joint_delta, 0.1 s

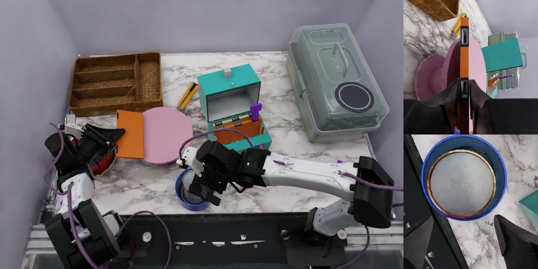R joints 67 85 61 -31 -3 -4, 132 25 116, 16 54 -82, 95 -31 -1, 81. L joints 29 64 22 20 53 -51, 299 306 154, 88 -41 -24, 5 -42 91, 10. Camera -156 38 956, 48 0 -88, -1 -100 -1

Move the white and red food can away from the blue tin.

R499502503500503498501 L500500500500500500490
